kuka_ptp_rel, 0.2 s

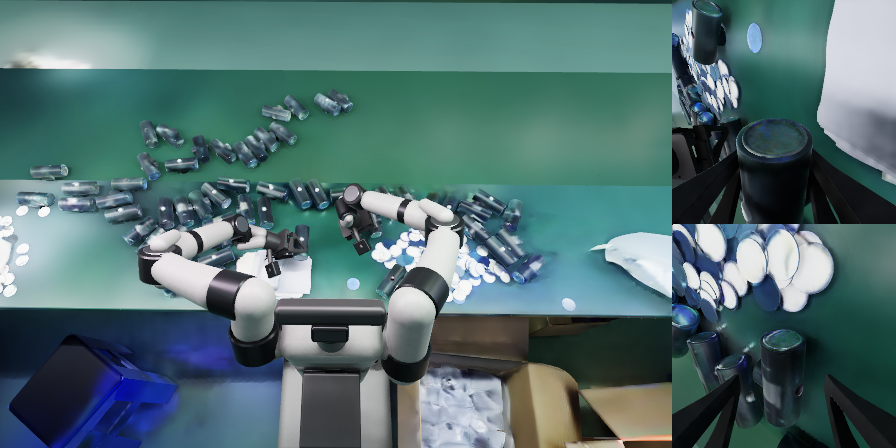R joints -64 21 -80 -83 -48 -45 -89, 417 -104 81, 16 -52 -84, -24 80 -54, 61. L joints -59 57 -88 -93 -63 -40 16, 325 113 98, -2 -76 -65, -2 65 -76, 45. Camera -162 -14 1233, 46 1 -89, 1 -100 0

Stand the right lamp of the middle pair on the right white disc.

R: PTP_REL {A1 -0.93, A2 -3.77, A3 -0.95, A4 5.65, A5 0.12, A6 -1.25, A7 1.44}
R: GRIP(61.7)
L: PTP_REL {A1 3.39, A2 1.69, A3 3.15, A4 -1.76, A5 -2.67, A6 -0.53, A7 1.62}
L: GRIP(34.7)
